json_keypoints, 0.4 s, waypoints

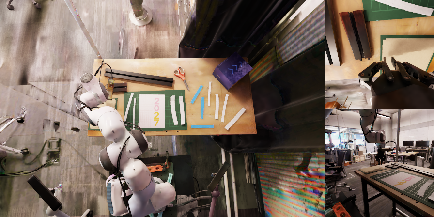R 613 346 44, -8 3 -100, -99 9 9, 20. Camera 225 -60 1308, 24 -1 -97, -3 -100 0
{"arm": {"points": [623.1, 343.0, 163.9, 632.6, 344.5, 42.7, 593.3, 347.9, 46.1]}}

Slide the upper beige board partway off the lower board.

{"arm": {"points": [636.4, 352.8, 148.2, 647.3, 351.6, 27.0, 607.3, 354.7, 30.1]}}
